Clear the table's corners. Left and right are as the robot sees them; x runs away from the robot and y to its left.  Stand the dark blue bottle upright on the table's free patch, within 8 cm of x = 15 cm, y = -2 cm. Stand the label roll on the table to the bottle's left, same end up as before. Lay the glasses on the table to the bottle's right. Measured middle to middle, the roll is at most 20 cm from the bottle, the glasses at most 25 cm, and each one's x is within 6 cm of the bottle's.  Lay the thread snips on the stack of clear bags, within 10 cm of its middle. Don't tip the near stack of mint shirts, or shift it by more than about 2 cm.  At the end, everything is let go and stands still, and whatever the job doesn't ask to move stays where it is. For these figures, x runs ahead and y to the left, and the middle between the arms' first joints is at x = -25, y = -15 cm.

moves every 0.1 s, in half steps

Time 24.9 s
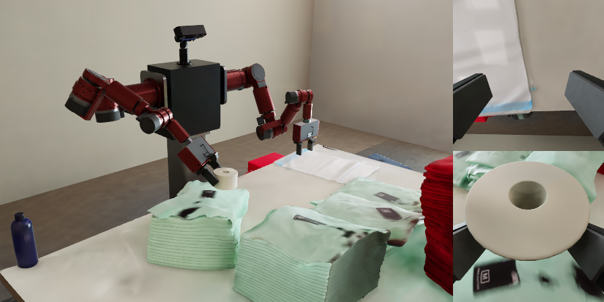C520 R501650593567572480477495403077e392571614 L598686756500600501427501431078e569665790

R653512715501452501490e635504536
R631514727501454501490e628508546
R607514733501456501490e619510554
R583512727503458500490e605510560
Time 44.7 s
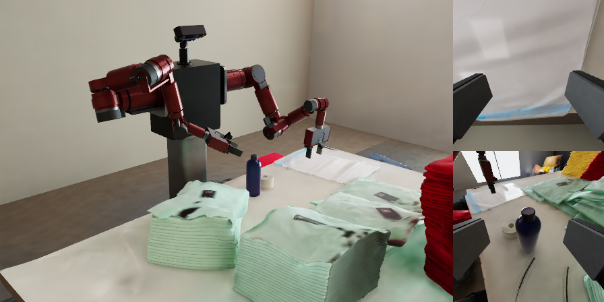C520 R515661693587547516519499402079e440566658 L617700782491599509426499433078e576664809

L585540662502496507500e527484595
L583526670e524478595
L579512669497496497500e523472591
L571498662494496495500e518468584
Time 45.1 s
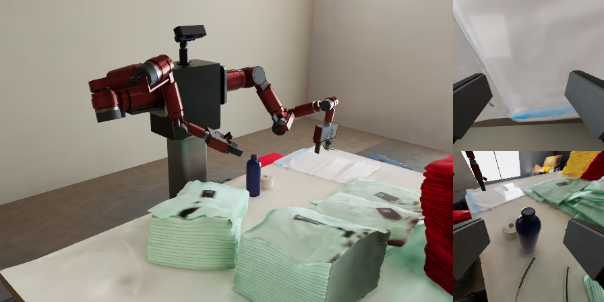C520 R515661693587547516519499402079e440566658 L634705817490599506426497433078e581660827

L564486650494496492500e516464574
L556476629492498488500e513464563
L545474606494500489500e509468549
L532478578495500490500e507474536
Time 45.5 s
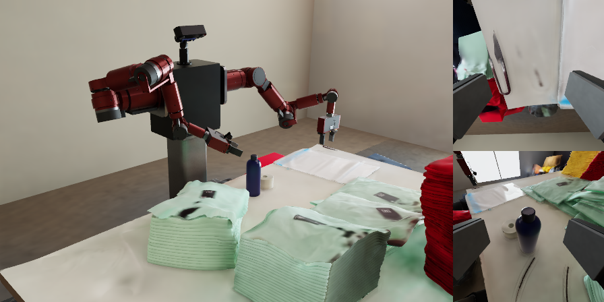C520 R515661693587547516519499402079e440566658 L644702840497600501426498433078e583654839

L519484544498500493500e502486521
L507494520e502494507
L502498504
hold
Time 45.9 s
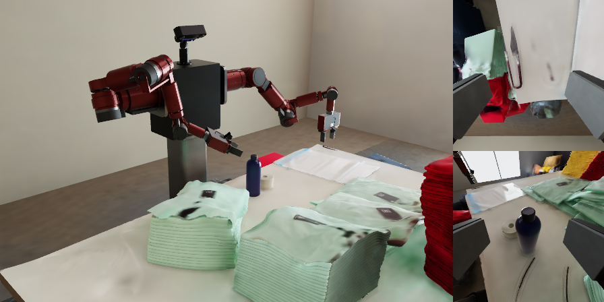C520 R515661693587547516519499402079e440566658 L647700845500600500426500433078e584652842

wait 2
L506510505500498500495
L510518509500496500495
L512520511500498500490
L515520511500498500490
